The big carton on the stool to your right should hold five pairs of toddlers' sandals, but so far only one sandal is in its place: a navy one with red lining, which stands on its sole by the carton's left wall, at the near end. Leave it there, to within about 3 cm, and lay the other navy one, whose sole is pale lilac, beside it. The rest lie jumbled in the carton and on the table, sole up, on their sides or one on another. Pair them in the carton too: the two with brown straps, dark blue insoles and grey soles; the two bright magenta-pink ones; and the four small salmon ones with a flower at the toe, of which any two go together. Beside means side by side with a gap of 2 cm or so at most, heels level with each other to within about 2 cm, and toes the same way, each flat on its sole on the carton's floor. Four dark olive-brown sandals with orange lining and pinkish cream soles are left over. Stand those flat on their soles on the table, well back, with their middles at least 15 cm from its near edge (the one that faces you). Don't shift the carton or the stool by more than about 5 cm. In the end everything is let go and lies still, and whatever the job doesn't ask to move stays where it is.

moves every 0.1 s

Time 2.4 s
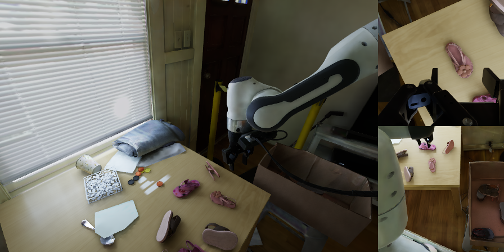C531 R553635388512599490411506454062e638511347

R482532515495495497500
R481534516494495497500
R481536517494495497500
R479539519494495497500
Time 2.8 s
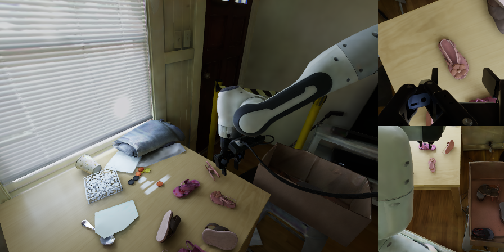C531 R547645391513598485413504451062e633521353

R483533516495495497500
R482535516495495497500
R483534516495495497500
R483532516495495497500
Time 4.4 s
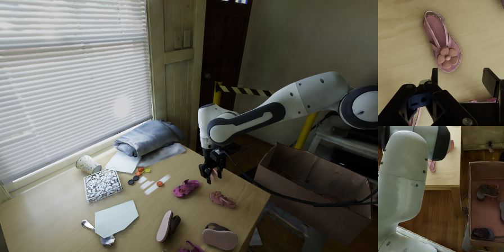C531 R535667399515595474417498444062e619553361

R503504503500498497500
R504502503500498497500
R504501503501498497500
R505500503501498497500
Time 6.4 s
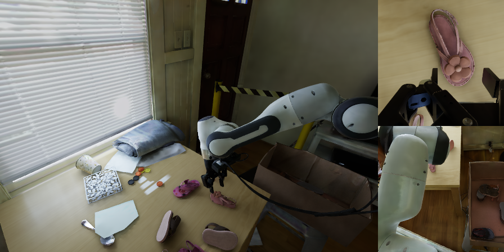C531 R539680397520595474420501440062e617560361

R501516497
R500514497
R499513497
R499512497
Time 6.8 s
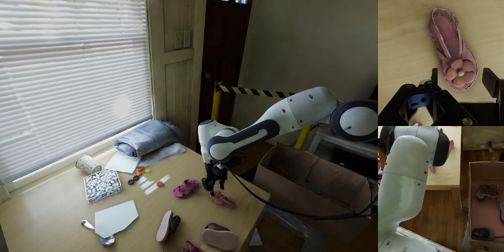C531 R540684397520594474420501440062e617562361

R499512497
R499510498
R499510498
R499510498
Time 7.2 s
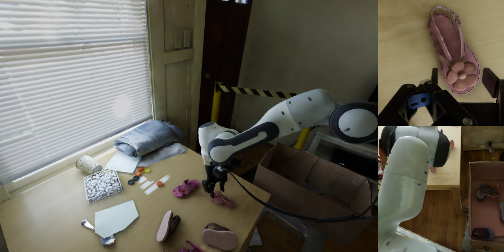C531 R540686396520594474420501440062e617563361

R499510498
R498508498
R498505498
R497503499
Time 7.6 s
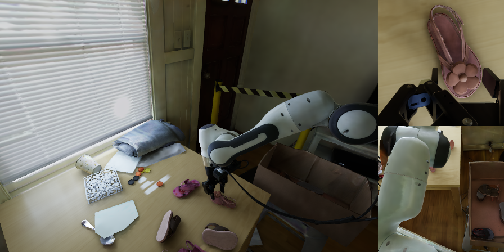C531 R541688396520594474420501440062e617564361

R497502499
R497502499
R497502499
R499502499501500501460
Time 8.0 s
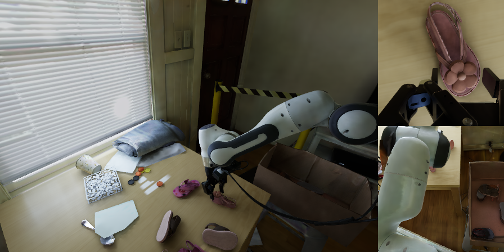C531 R540688396519595475420500440060e617564361

R501501499501500501460
R501499499500500500460
R502498499500500500460
R501496500500500500460
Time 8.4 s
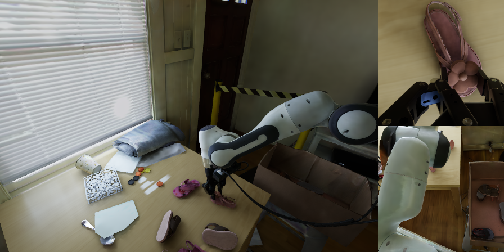C531 R540689396518595475420500440040e617564361

R502497499500500500460
R502497499500500500461
R501497500500500500461
R501497501
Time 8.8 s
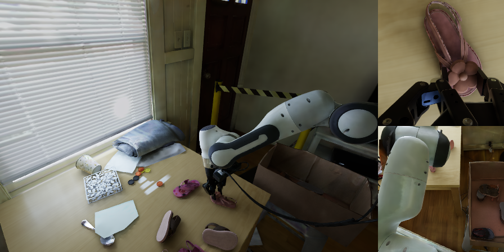C531 R540689395518595476420500440039e617563361

R500498501
hold
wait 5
R499490500
R498480501
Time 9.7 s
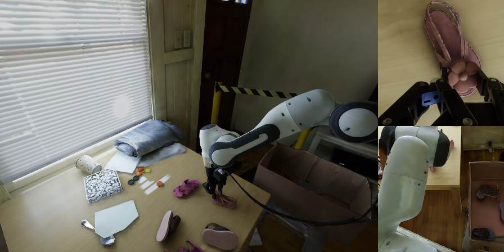C531 R540688396518595476420500440039e618562361

R504465502
R512454502
R529448500498496499490
R544447498497490498490
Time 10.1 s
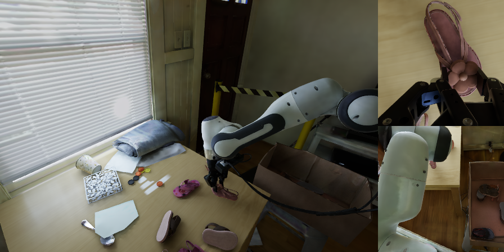C531 R542677399517596477421500439039e621553362

R559448496496485498490
R568450495496482498490
R567457494497484498490
R562464493498485499490
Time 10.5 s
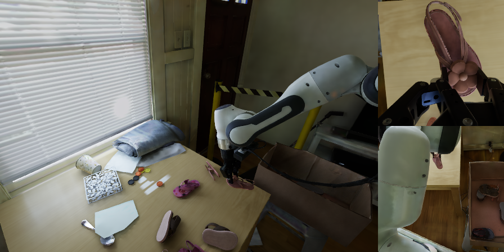C531 R559665400522595477430499428039e630536363

R555470493498487500490
R537479493499490501490
R535482495500490501490
R535484497500490501490
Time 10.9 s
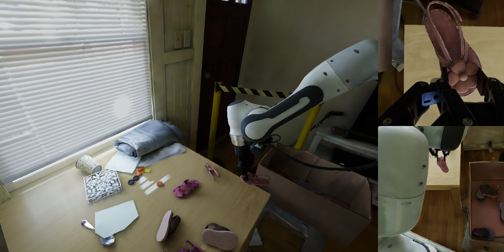C531 R574659399526594477437498423039e638526362

R539483499500489501490
R529485500500491502490
R531485501500490502490
R533486502499488502490
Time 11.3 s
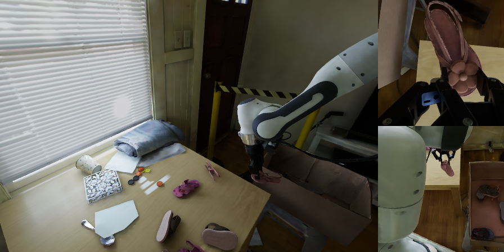C531 R586657399528593478443497418039e644520360

R538486502499486502490
R527488503500488502490
R529489503500488502490
R530489503499488502490
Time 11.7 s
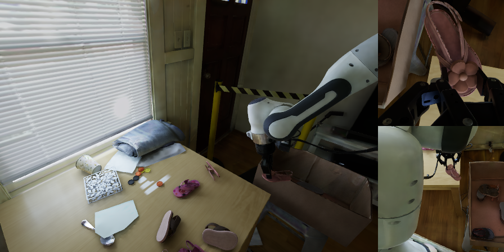C531 R598655399530593478451496413039e649515358

R536489504499487502490
R526490505500489502490
R528490506500489502490
R530491506500488502490
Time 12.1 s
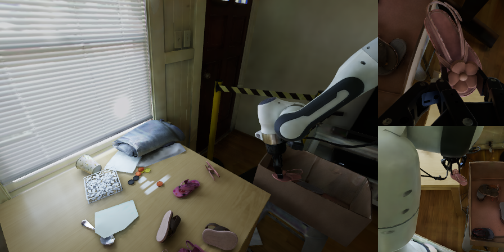C531 R610654399533592479459494409039e654511356

R535492506500487502490
R526492507500490502490
R529492508500490502490
R531492509500489502490
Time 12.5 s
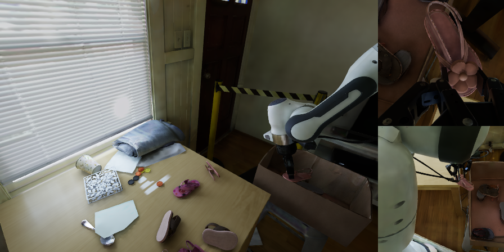C531 R621654399534592479467491406039e658508354

R536492510500487502490
R527493510501489502490
R528492511500489501490
R530492511500489501490
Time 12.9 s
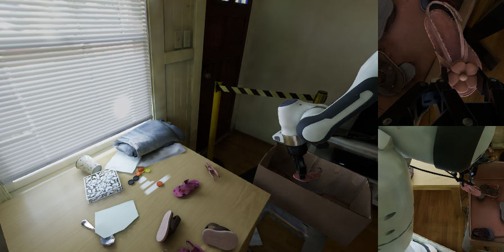C531 R633654399536591480475489404039e662505352

R535492512500487501490
R527493512501490502490
R529493512500489502490
R531492512500489501490
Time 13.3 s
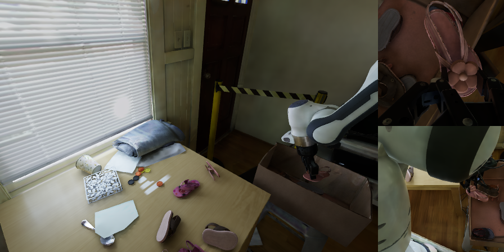C531 R644654399538591481483487402039e665503350

R536492513500487501490
R527492514501490501490
R528493514500489501490
R531494514500488501490
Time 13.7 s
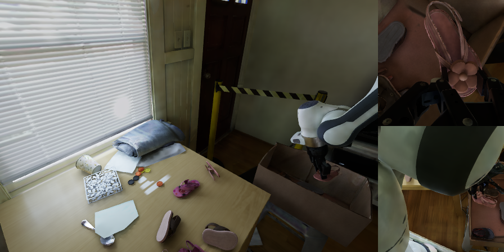C531 R656654399540590482491485402039e668502348

R536495515499486501490
R527495514500489501490
R529497515499488501490
R531500515499487501490
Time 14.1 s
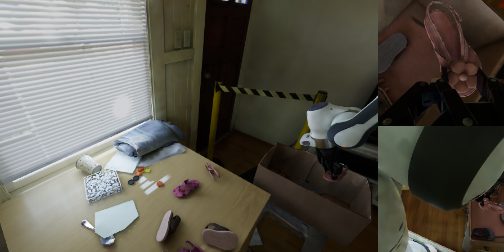C531 R667655399542589483500481402039e671501347

R536502516499485501490
R528501515499488501490
R528506515499487501490
R528511516498486500490
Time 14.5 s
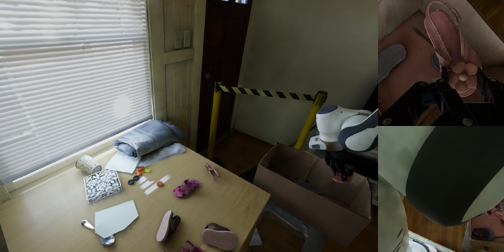C531 R679657399545588485510478403039e674501348

R532517516498484500490
R523516516498488501490
R520525515497488501490
R518532516497488501490
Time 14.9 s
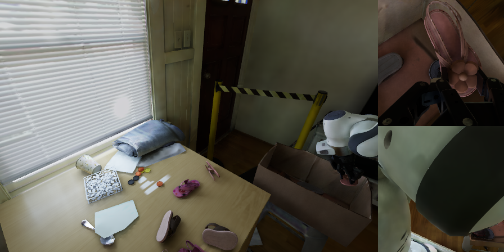C531 R688661398547587487520475405039e677503350

R519540517497487500490
R513534518498490500490
R508540520498490500490
R504544522498490500490
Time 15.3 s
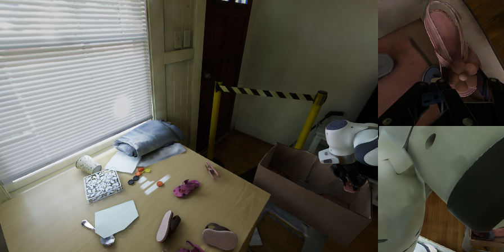C531 R693670396549587488529471409039e679508357

R502551522498489500490
R500543522499492499490
R499546521499492499490
R499545522500491499490
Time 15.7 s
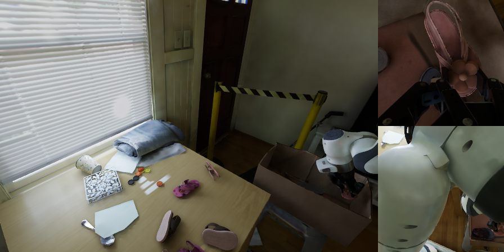C531 R695681396550586488536467413039e680516365

R499544522500491499490
R498537522501493499490
R498534522501494499490
R497530522501494499490
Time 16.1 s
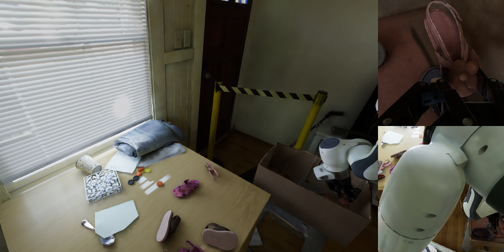C531 R696689395551585488540464416039e679524370

R497527522502495499490
R497524521502495499490
R497522521502496499490
R497519521502496499490
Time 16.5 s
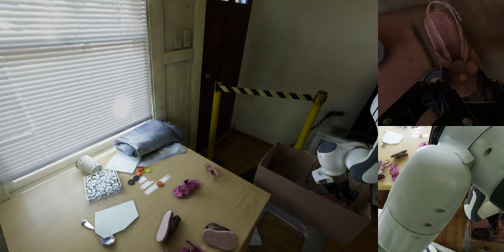C531 R696694395552585489543463417039e679528373

R497518521502496500490
R497518520502496500490
R497519520502496500490
R497517519502496500490
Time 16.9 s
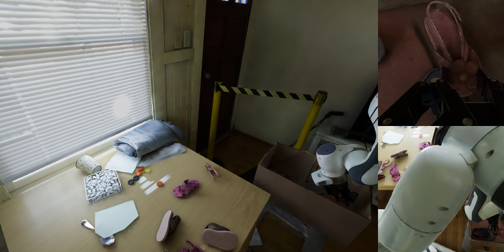C531 R697696395552585489544462418039e679530374

R496514520503497500490
R496512520503497499490
R496510520503498499490
R496509520503498499490
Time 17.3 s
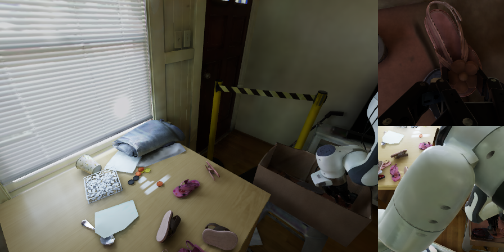C531 R697697396552585489545462419039e678531375

R496509520503498500490
R497508517502498500490
R498507511
R499505505
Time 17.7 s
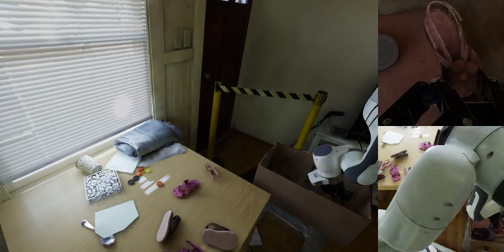C531 R696699400553585492546464419039e677533376

R500502502
hold
R500498499
R500497499
R500497498
R500497498
R500497498
R500497498
R500497498
R500497498
R500497498
R500497499
R500497499
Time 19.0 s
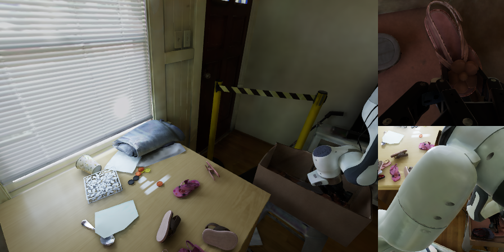C531 R696700400553585492546464419039e677534376

R500497500
hold
hold
hold
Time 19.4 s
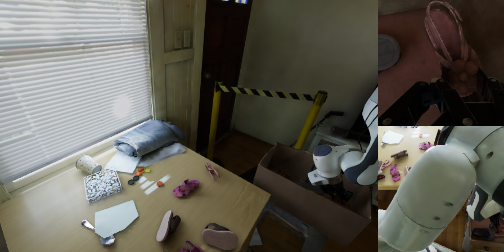C531 R696699400553585492546464419039e677534376

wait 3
R507508501500501500490
R514515503500502499490
R521524504
R524532506500503499490
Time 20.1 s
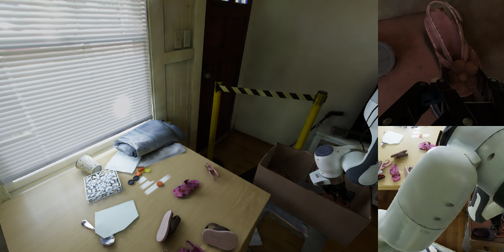C531 R699700400553584491544463418039e678535376

R518532506
R513535507
R509534507
R505529507
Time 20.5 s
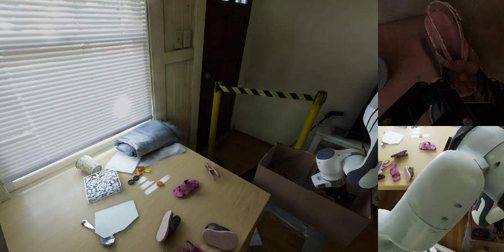C531 R704706401553584490543463418039e680540379

R503528506
R502527506
R502526506
R502525505
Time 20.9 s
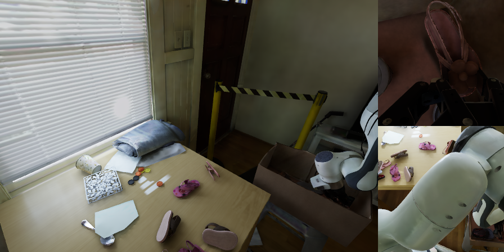C531 R704710401553584490543463418039e681544380

R502522504
R501521504
R501521504
R501522504
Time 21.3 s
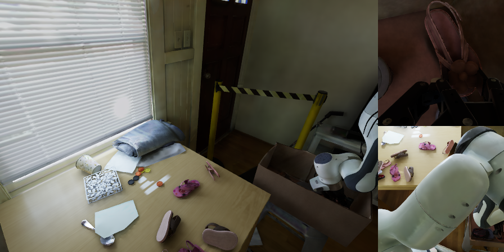C531 R704713401553584490543463418039e681546381

R501520504
R501517503
R501515503
R501513503
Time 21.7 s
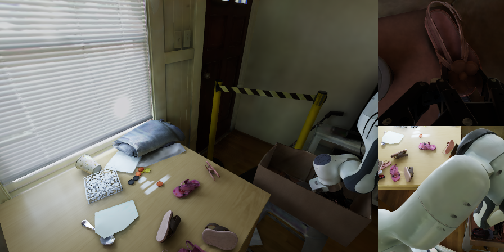C531 R704714402553584490543463418039e681548381

R501512503
R501512503
R500511502
R500509501500500499514
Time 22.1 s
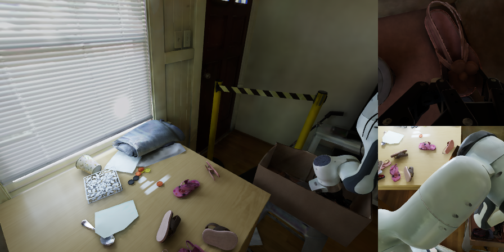C531 R705716402553584490543463417039e681550382

R500505501500500499514
R500501502500500499514
R500498501500500499508
R500497501
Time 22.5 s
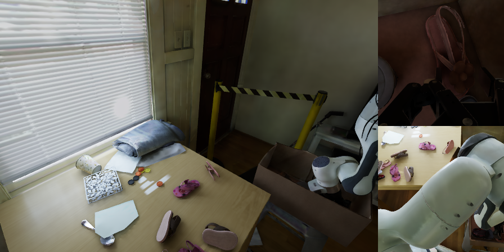C531 R705718402553584490543463417053e681552382

R500497499
R500497499
R500497498
R501497498
R501497498
R501497498
R500497498
R500497498
R500497498
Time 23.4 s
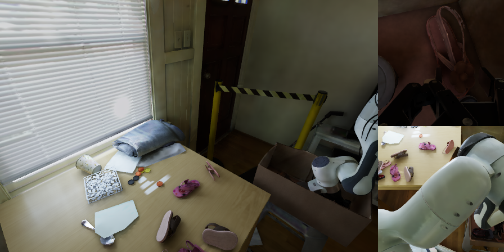C531 R704718403553584490543463417053e680552382

R500497498
R500497498
R500497499
R499498500
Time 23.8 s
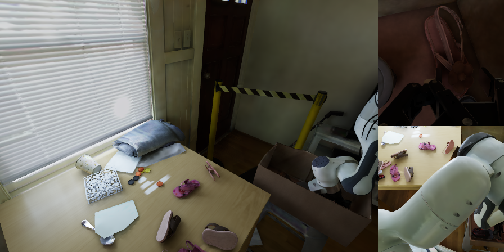C531 R705718402554584490542463417053e680552382

hold
hold
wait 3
R496491500
R493482501
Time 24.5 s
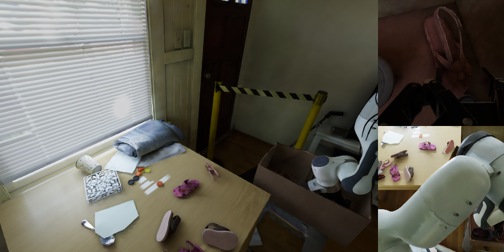C531 R704717402554584490542463417053e680550382

R488467504
R484454506
R485455507501504502517
R487459507503509504517
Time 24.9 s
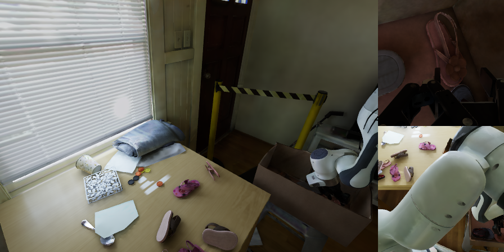C531 R699706405553584489540464416060e679542379

R491468506504516507514
R494475506504520509505
R496480507504523510500
R496482509504524510500
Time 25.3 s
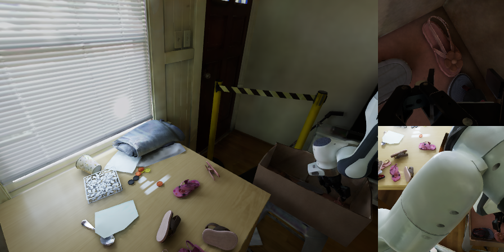C531 R697698406545588483524469408070e683534376

R495484511504525510500
R494484513503525509500
R494485514503525508500
R495486515502525507500
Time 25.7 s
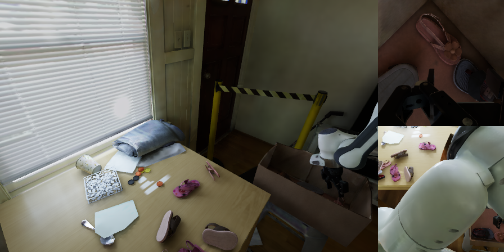C531 R694693408532591475501473404070e689530373

R496489517506523506500
R497491519510521505500
R498493519515520503500
R496494519519520503500
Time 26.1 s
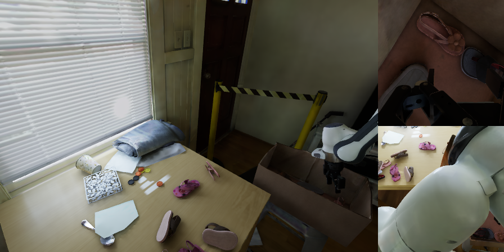C531 R693691412523594476482480404070e692528371

R496495516521520503500
R498494514522520503500
R499494514522520503500
R498493514521519504500
